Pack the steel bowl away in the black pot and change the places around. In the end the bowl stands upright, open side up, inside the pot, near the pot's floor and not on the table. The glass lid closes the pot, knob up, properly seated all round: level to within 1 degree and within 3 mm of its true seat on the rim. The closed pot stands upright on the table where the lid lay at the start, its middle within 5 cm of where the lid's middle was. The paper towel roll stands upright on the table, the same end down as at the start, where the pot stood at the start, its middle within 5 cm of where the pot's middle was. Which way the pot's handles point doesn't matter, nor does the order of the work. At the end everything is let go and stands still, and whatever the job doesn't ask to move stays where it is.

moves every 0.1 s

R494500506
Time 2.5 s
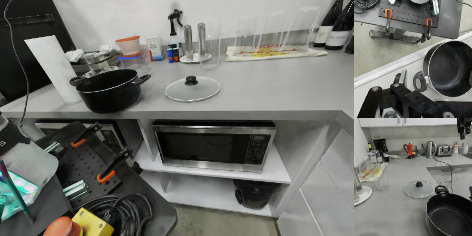C535 R460476355463592490420474554088e395402286

R487500511500501500500
R472500525501503501500
R458500537501505502500
R445499549502508503500
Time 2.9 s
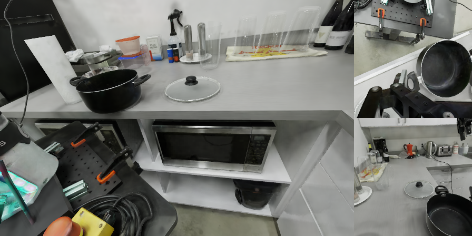C535 R453476362461591490421472555088e394402287

R437499555502510503500
R433499557503512503500
R432499557503514503500
R432498556503514503500
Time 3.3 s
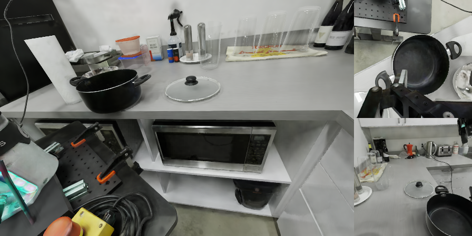C535 R434476380456590495428468561088e393402288

R432498555503515504500
R433498554503514504500
R435498553503513503500
R444499546502511503500
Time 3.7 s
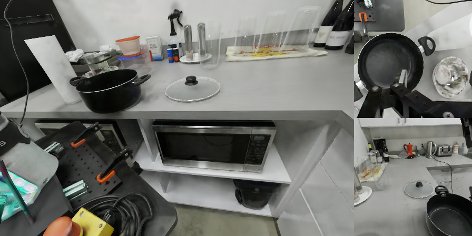C535 R414476396453588502436464568088e392402289

R451499541502509502500
R465500531501508502500
R476500524501506502500
R487500516500505502500
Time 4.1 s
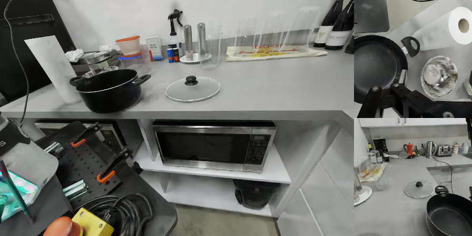C535 R404476404452588505439463570088e391402290

R493499511500504502500
R496498508500503501500
R497497507500503501500
R497497507501503501500
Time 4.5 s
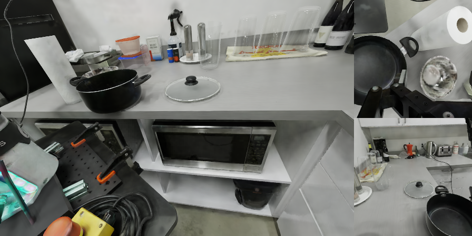C535 R403476405452588505440463571088e391402290

R497497507501503501500
R497497506
R497498504
R498499503
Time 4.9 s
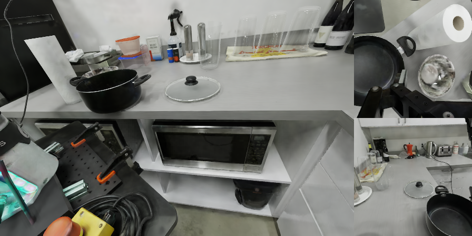C535 R403476406451587507442462572088e391402290

R499499502
hold
hold
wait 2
R500509505500499499460
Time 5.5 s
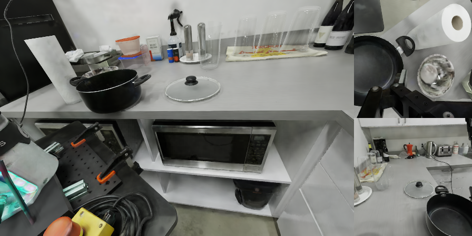C535 R402476407451587507442462572086e392402291

R500518510500498498460
R500539521501496495460
R501558530502493492466
R502577537503490488477
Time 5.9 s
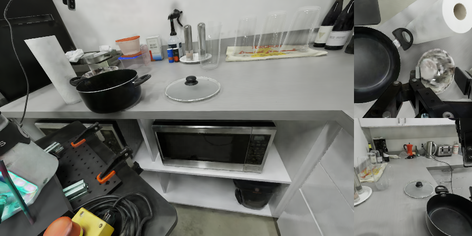C535 R402485414455589509440463571048e394402297

R505588539503486484487
R506593541504484482500
R506592542504482481500
R507590542504482482500
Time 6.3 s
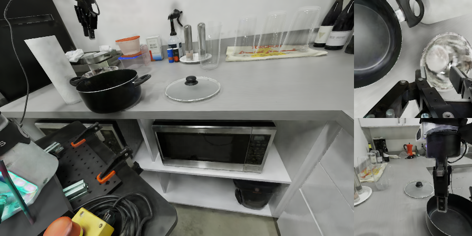C535 R402511428470595508427471562040e400404313

R507587542504483483500
R507576539503486486500
R506566537503489489500
R505549528502492492500
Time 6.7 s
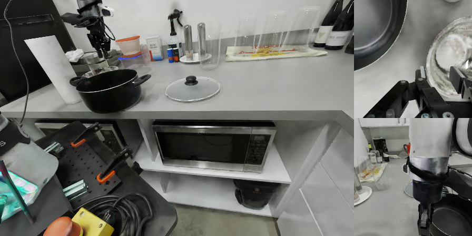C535 R402534438481598508417479552040e407409330

R505535520501494494500
R506518511500496496500
R507507506500497496500
R508500502500498497500
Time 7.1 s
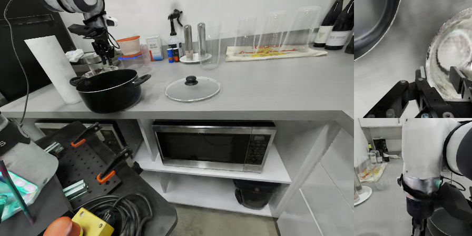C535 R402541442482598508416480550040e409413337

R508498500500498496500
R508499498500498497500
R508500497500498497500
R506500497500498497500
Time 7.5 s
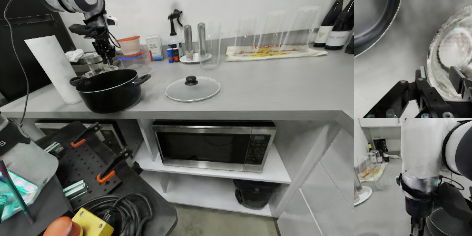C535 R403541443483598509415481549040e409413338

R504499497
R502499497
R500499497
R500498498
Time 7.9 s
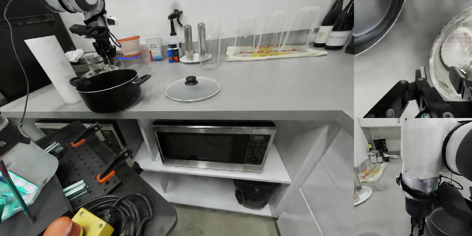C535 R403541443485598508414483548040e409413338

R500498498
R501498498
R501498498
R500499497
R500499497
R500500497
hold
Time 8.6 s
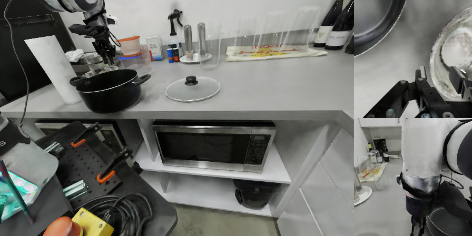C535 R404541442485599508414483548040e409413337

hold
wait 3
R499509503
R497519506
R495531507
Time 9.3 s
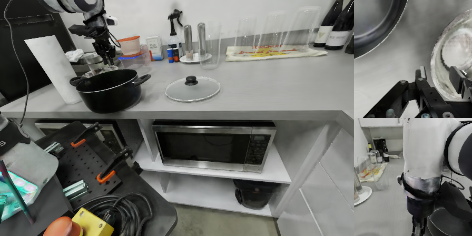C535 R403542442485599509414483548040e409413338

R494542509
R493545509
R494543510
R495534509
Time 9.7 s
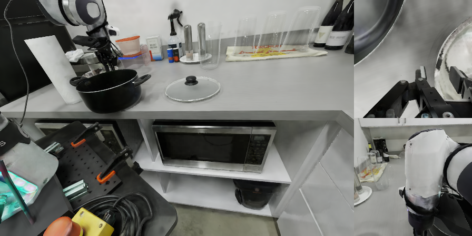C535 R402552442485599509414483548040e410417343

R497526510
R498516509500500501460
R499510508500500501460
R499507508500500501464
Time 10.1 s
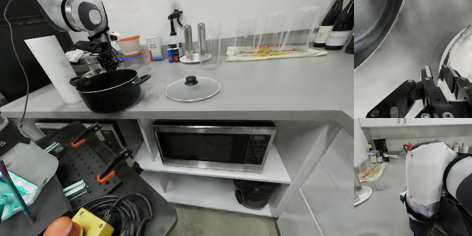C535 R401556442485599508414483548020e411419345

R500506508500500501474
R500506508500500501484
R499506508500500501487
R499506508500500501487
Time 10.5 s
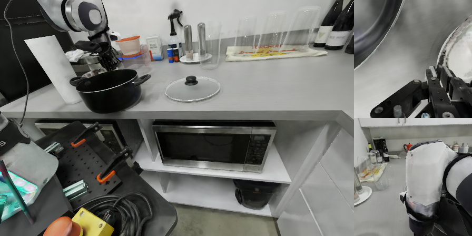C535 R401556442485599509414483548013e411419345

R499506508500500501487
R499506508
R499506506
R499506504
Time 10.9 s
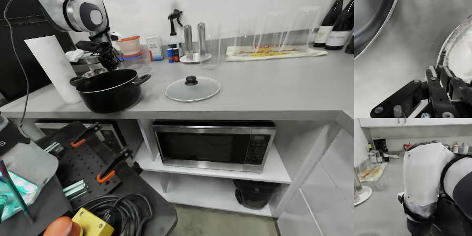C535 R401556444485598509414482548013e411419346

R499506501
R499505499
R499505498
R499505497
R499505497
R500498496
R500490496
R508474490498499500490
R516459483498498499490
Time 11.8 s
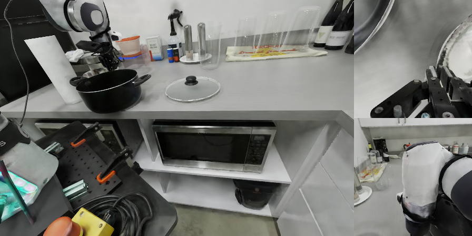C535 R402555444485598509414482549013e411419345

R527437474498497499490
R535419466498495498490
R540412453498493498490
R540412442498492498490
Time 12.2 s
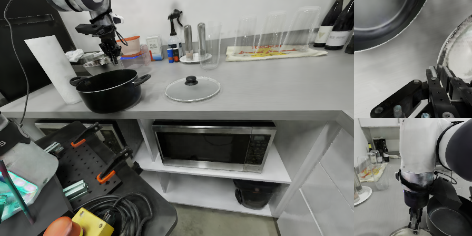C535 R413538440487599507413486546013e410412335

R540426427499492498490
R539439416499491498490
R537459406499491498490
R535473401498491499490
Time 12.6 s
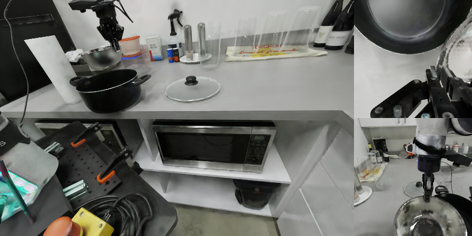C535 R428523422491599505409490540013e404404316

R531485401499492499490
R527492404499493500490
R520495416500494500490
R515497427501495501490
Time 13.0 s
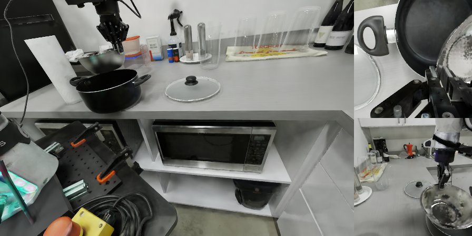C535 R439523398492600502407492536013e399402302

R507497446501496501490
R503498460501497501490
R498497474502497500490
R496495483502497500490
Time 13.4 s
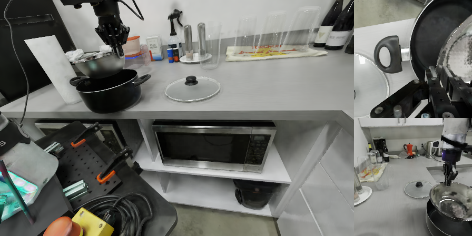C535 R441524389492600501407492535013e396402296

R496494488502497500490
R497493490502498500490
R497493491502498500490
R497494491502498500490
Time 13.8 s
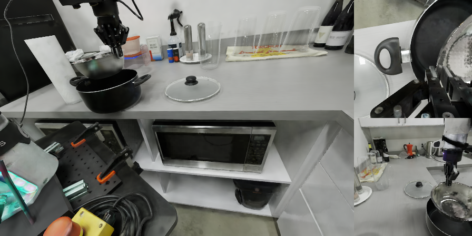C535 R441524388492600501406492534013e395402295

R498494492
R498495494
R497496497
R497498499
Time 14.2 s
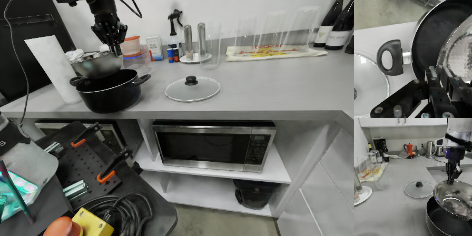C535 R440522386492600503406492533013e393402292

R498500501
R499501501
R500502501
R500502501
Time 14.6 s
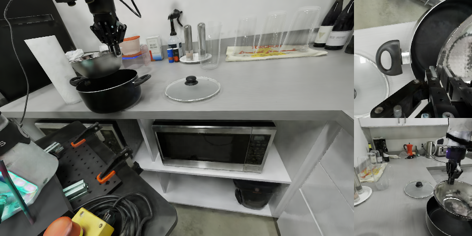C535 R440522386492600503406492533013e392402291

hold
R500501501
R500501501
R500501502
R501501502
R501500502
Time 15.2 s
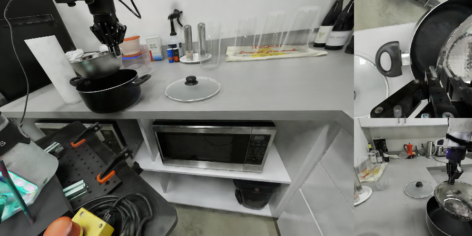C535 R440523385492600503406492533012e393402292

R501500503
R501499503
R501499502
hold
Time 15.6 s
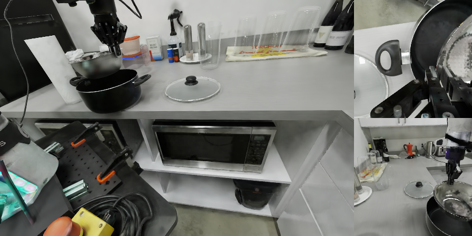C535 R440523386492600503406491533012e393402292

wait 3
R500508499
R500517500
R500533500
R501547501
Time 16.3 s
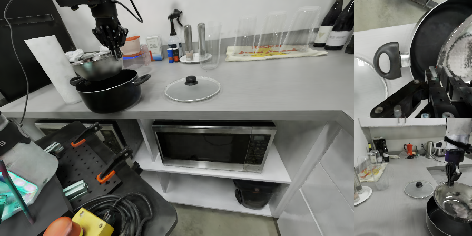C535 R440526386491600501406491533012e395402295

R501556501
R500559501
R500554501
R500548502
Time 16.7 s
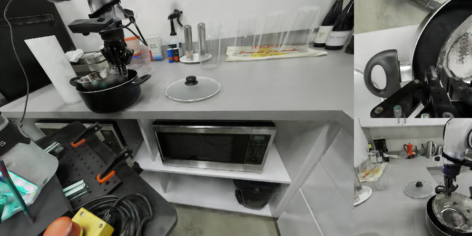C535 R440542386491600500406491534012e402402305

R500539502
R500532502503499499490
R500524502503499498490
R500517501503499498490
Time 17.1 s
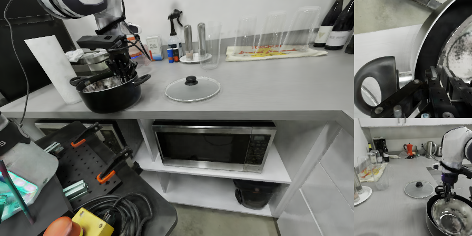C535 R440551386490599500407490534012e407404313

R500510501503499498490
R500505501503499498490
R500502501503499498490
R500501501503499498490
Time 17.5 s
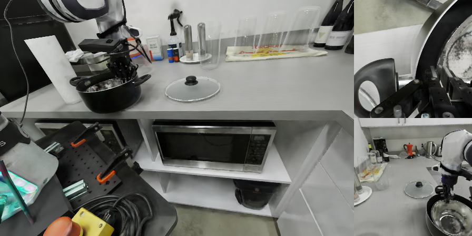C535 R440553386490599500407490534012e408404314

R500501501503499498490
R500499501503499498517
R498498500502499498517
R496497499501499499516
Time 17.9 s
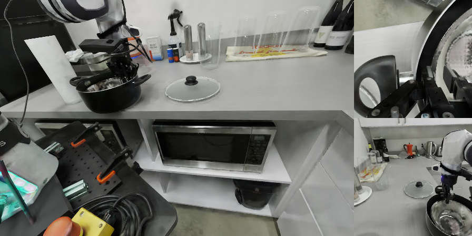C535 R440552387491600502406490533026e408404314

R495495498501499499506
R497487497
R497478497
R497462496
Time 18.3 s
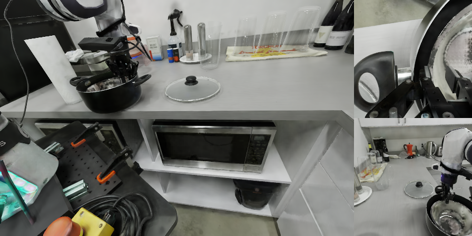C535 R440550388491600503406491533029e406404312

R496449494
R508449497499499499539
R521454499499499499539
R546469502498497498535
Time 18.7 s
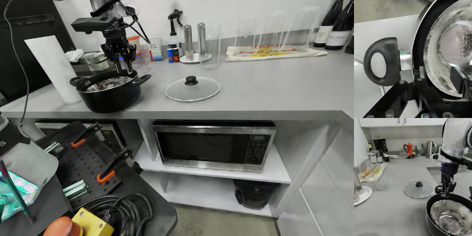C535 R443537390492600505406491532047e402402305

R568484504497496497526
R584498507496494497516
R591508511495493497506
R593518515494492497500
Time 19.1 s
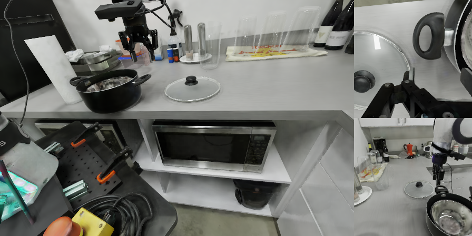C535 R465533392496600506404494528068e408404309

R594523518494491497500
R591526519493491497500
R589528518494492497500
R578526516494493498500
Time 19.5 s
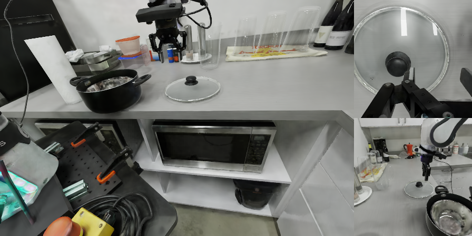C535 R490539398499600505402498522068e422409322

R568524513494494499500
R549521508494496499500
R534518505495497499500
R519513501495498499500
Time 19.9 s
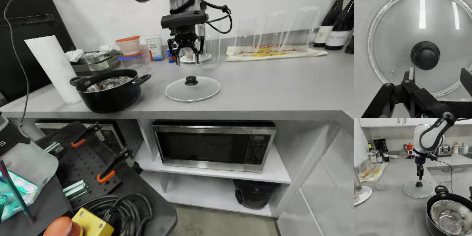C535 R503545401499600503402499519068e431416329

R511507498496498499500
R507502496496498499500
R506500494496498499500
R505500494496498499500
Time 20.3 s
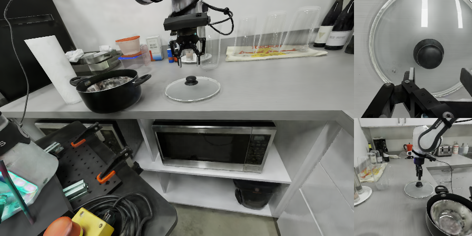C535 R505546402499600503402499518068e433417331

R504500493496499499500
R504501494496499500500
R503501496
R502501499
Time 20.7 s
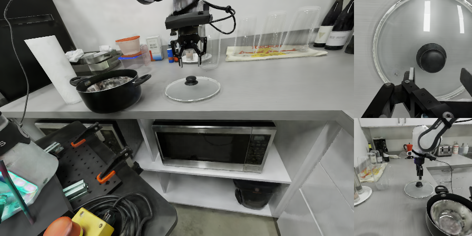C535 R506546400499600500401499516068e433418331

hold
hold
hold
hold
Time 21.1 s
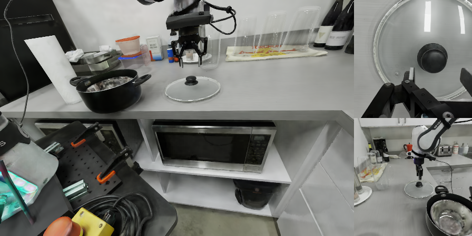C535 R506546401499600499401499516068e433418331

hold
hold
hold
hold
